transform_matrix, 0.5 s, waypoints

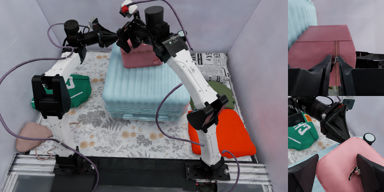R 452 94 395, 53 81 -24, 85 -52 14, 74. L 522 136 339, 42 -91 2, 0 2 100, 15. Camera -97 -3 847, 51 0 -86, 3 -100 1
right matrix: 0.010 0.846 0.534 0.452 0.274 -0.516 0.812 0.094 0.962 0.138 -0.237 0.395; gripper: 0.074
left matrix: 0.906 -0.005 0.424 0.522 0.424 0.016 -0.906 0.136 -0.003 1.000 0.017 0.339; gripper: 0.015

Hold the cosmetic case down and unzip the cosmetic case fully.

right matrix: 0.018 0.880 0.474 0.436 0.270 -0.460 0.846 0.110 0.963 0.113 -0.246 0.389; gripper: 0.033
left matrix: 0.908 0.029 0.418 0.555 0.418 0.017 -0.908 0.127 -0.034 0.999 0.003 0.333; gripper: 0.000
